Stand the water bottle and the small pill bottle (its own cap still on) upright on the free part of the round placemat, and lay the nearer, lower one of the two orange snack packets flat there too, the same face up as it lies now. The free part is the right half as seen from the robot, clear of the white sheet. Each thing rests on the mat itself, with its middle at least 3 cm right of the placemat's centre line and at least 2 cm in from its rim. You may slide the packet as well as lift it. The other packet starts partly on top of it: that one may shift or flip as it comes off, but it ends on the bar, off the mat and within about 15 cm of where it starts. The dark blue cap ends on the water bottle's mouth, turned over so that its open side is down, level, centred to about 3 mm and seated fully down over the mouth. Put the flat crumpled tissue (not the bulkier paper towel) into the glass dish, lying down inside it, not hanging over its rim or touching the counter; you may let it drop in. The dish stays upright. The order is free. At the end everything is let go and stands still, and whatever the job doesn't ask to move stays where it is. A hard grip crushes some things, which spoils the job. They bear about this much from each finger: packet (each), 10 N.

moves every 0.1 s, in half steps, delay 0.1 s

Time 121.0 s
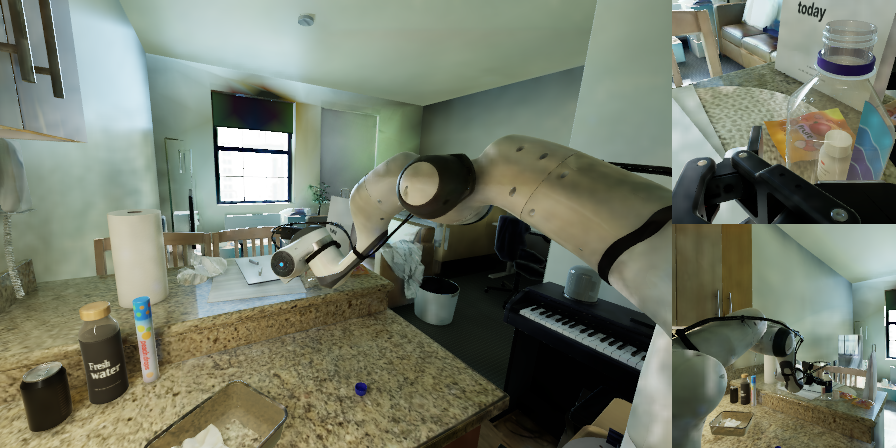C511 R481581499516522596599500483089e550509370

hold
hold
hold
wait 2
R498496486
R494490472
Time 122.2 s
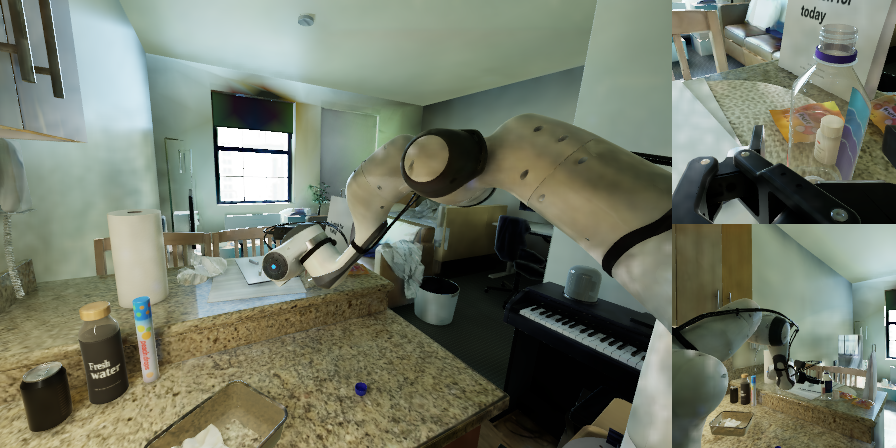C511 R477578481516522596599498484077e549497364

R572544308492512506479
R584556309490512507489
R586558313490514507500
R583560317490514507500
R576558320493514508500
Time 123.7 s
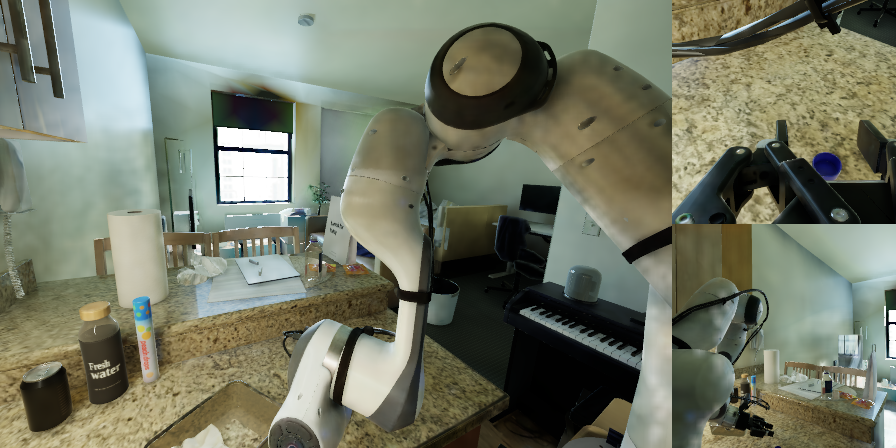C511 R515618386529538588595497470056e541481342

R499538454499510507500
R490526474499510507500
R486518484499508507500
R485516487500508504500
R485516487500508504500
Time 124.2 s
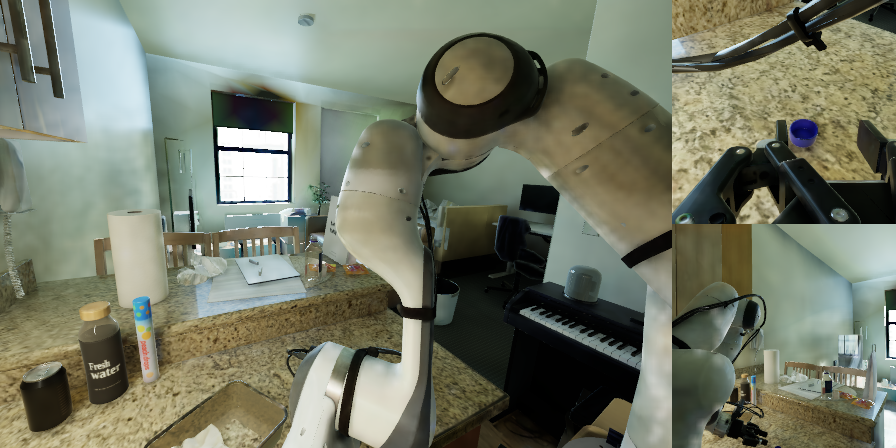C511 R516620383529538588595498469056e539483341

R485516487500508504500
R484516490500508504500
R488514492
R492510497
R497506499
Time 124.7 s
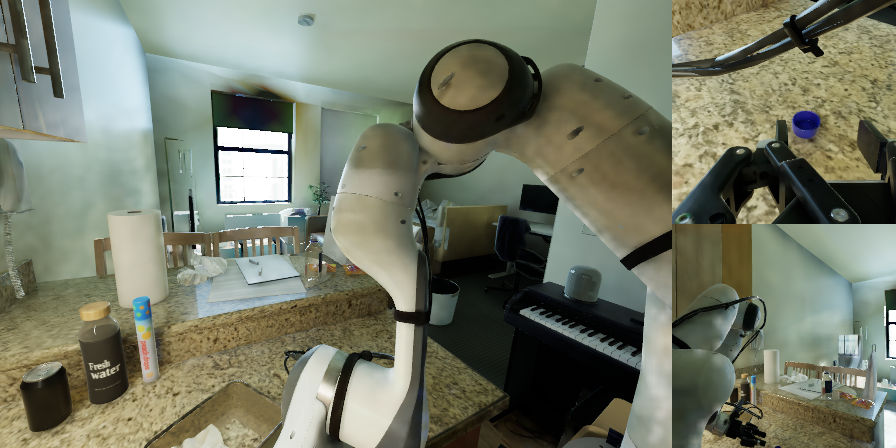C511 R515622381532539586594500466056e538485342

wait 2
R500494500
R500494500
R500494500
R500494500
R501494502
R501496502
R501496502
R501496502
R501496502
R501496502
R501496502
hold
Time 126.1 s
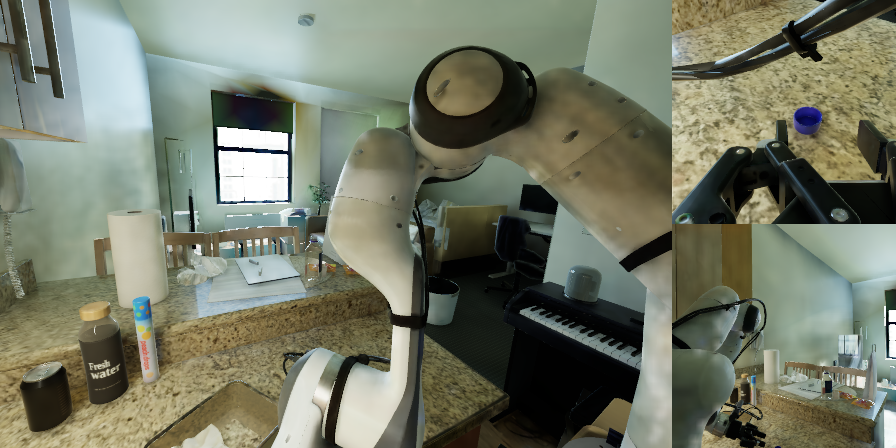C511 R514622381532539587594500465056e537486342

hold
hold
hold
hold
hold
hold
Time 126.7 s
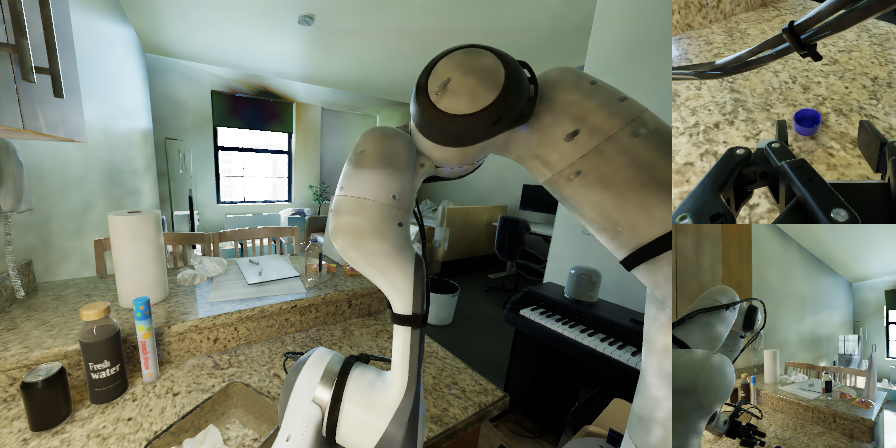C511 R515622381532538587594500466056e537485342

hold
R503508512
R506516523
R513530547
R515546566
R513558576496496502500
R511566576495496503500
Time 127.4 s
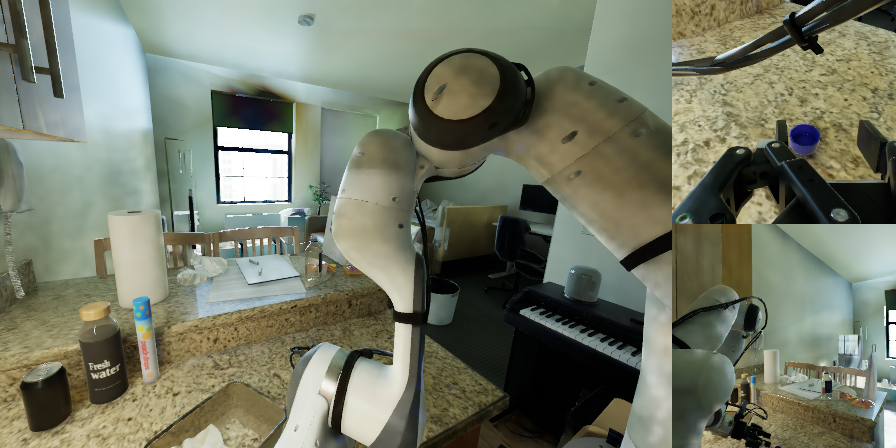C511 R518623389533537587594500465056e538486343

R504568556495496503500
R496566535495498503500
R490564516495496503500
R484560508496496502500
R485552505497496503500
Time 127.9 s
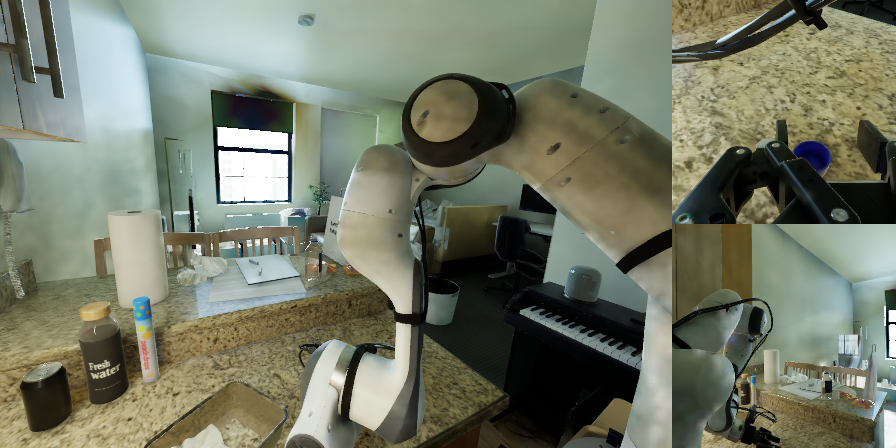C511 R521629396533538587594499465056e538490347

R485544507
R486536509
R486532509
R487530506
R491528504
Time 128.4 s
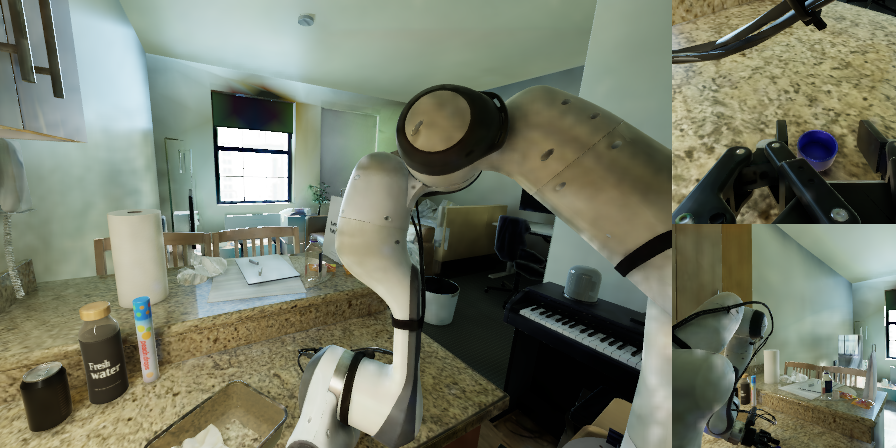C511 R520632396532538587594499466056e537492348

R496522502
R499512503
R499504503
R500504500
R502504499
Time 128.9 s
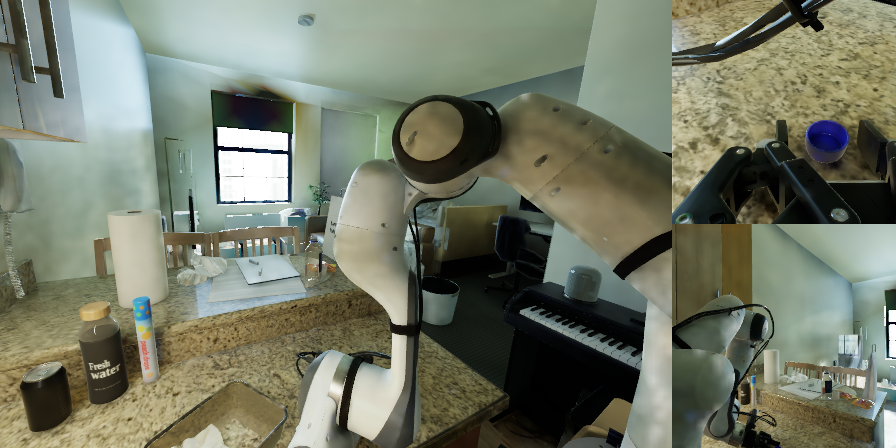C511 R519634397531538587594501466056e536495349

R502504499
R502504499497500499460
R502504499497500499460
R501504497497500499460
R500506496496500500460
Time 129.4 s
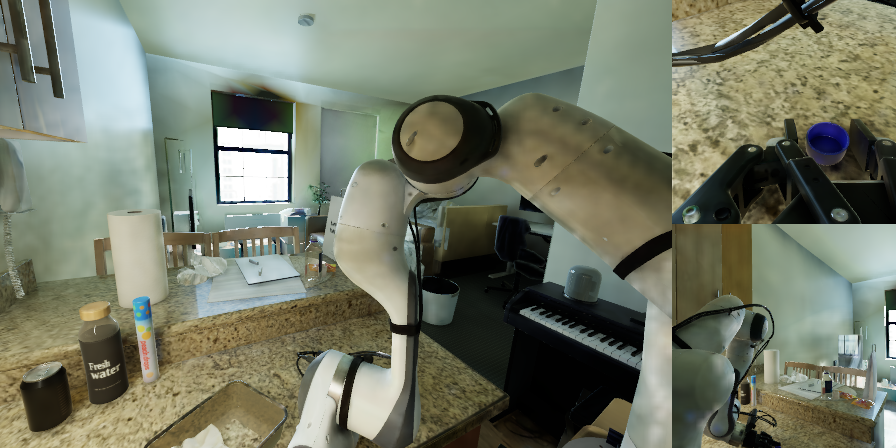C511 R519633397531538587594500466035e537495349

R500506496496500500465
R499506494496500500470
R499506494496500500470
R499506494496500500470
R499506494
R499506494
R499506494
R499506494
R499506494
R499506494
R499506494
R499506494
R499506494
R499506494
R499506494
R499506494
R499492494
R499478494
R497438499497500503490
R495398504502500508490
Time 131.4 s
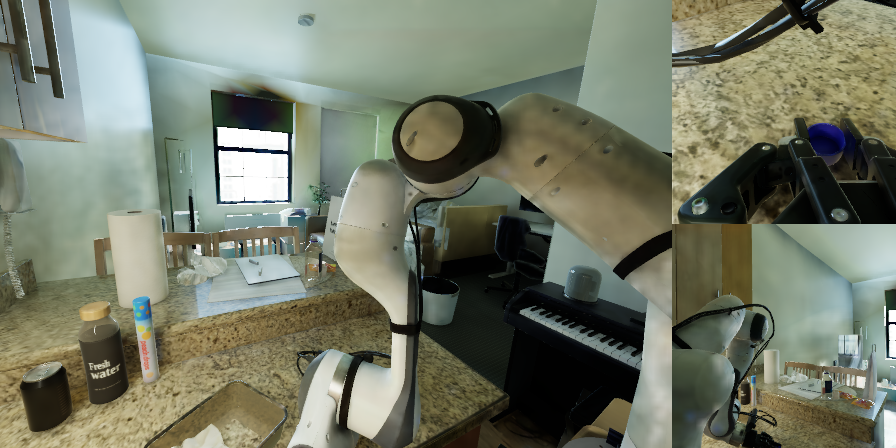C511 R518632398531538587594502466030e539491349

R486358533513506529490
R481334555527510549490
R475326580541514574490
R473328594549516588490
R472336601552516595490
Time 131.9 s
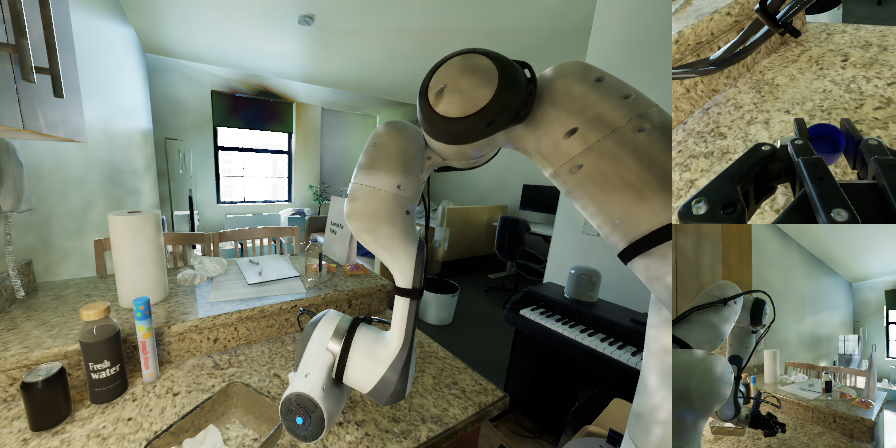C511 R511610410526532591585538463030e545481347

R472340606556518598490
R470344606558518601490
R464346609560518602490
R458354610558514603490
R456362610557512604490
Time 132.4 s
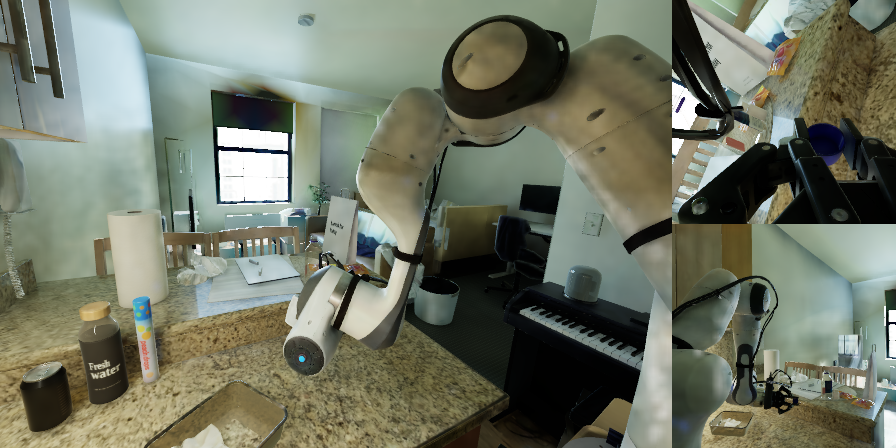C511 R504586433521515597536591478030e551474347

R456370610555506605490
R454378611555504605490
R454390611553498606490
R453402612553496606490
R451416613553490606490
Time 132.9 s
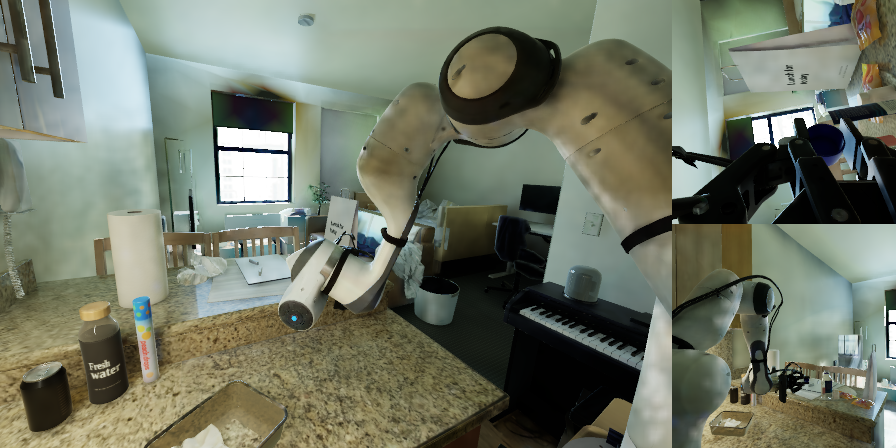C511 R494563457516495599461591511030e552478352

R449424614553488606490
R449430614555484605490
R447432615555484605490e464598545
R447436610553484601490e461610544
R446436607551484597490
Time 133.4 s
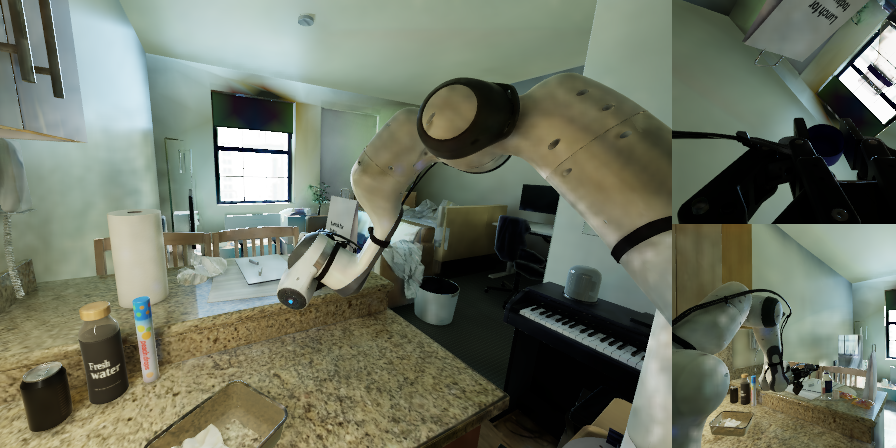C511 R486551480514475596411540524030e549491360

R452454592547486582490
R463472583540490568490
R481500568527498545490
R491522557520502528490
R495528542514504516490
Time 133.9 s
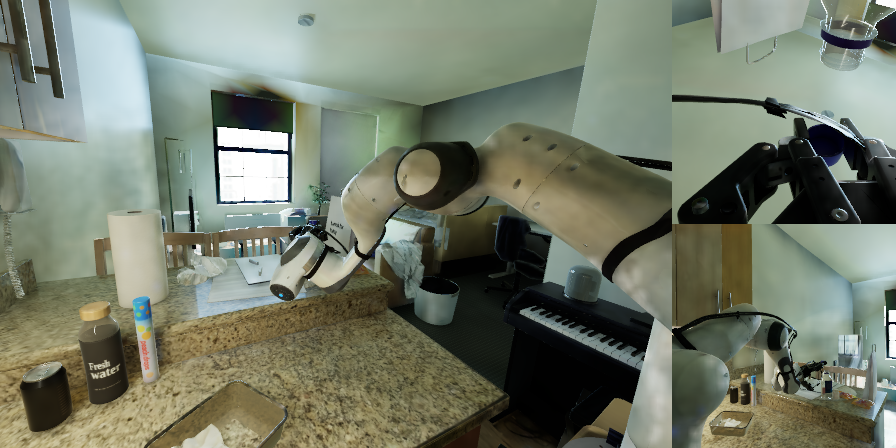C511 R482550494518466592402504521030e546507366

R495526533510504508490
R491510519507502506490
R489494509
R486482504
R487476500
